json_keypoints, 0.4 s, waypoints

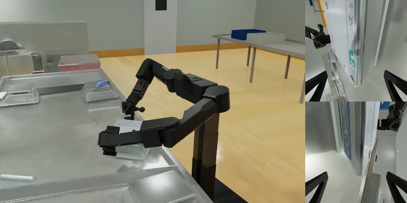R 411 -309 120, 64 69 -35, 24 26 94, 100. L 606 -4 140, -54 -67 -51, 33 38 -86, 99. Base. Camera 1080 1246 843, -46 -82 -34, -87 49 0
{"right": {"points": [335.1, -391.5, 161.7, 397.3, -324.2, 63.9, 425.6, -293.7, 176.0]}, "left": {"points": [671.1, 76.0, 200.9, 625.6, 18.6, 88.8, 585.9, -27.0, 191.4]}, "base": [0.0, 0.0, 0.000]}

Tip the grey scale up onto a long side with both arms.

{"right": {"points": [334.9, -391.5, 161.5, 397.2, -324.3, 63.5, 425.6, -293.7, 176.0]}, "left": {"points": [673.8, 75.8, 197.2, 628.0, 18.7, 84.8, 588.7, -27.5, 188.3]}, "base": [0.0, 0.0, 0.001]}
